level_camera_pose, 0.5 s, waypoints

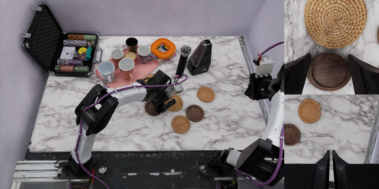R 438 749 438, -13 76 64, 98 1 19, 5. L 94 929 476, 50 84 22, 39 1 -92, 73. Camera 947, 0 87 49, 100 0 0
R610687359487576564598501519005 L524732369550584522539501408073

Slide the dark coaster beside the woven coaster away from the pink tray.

R610687360487576564598501519005 L524732370549585521539500408073
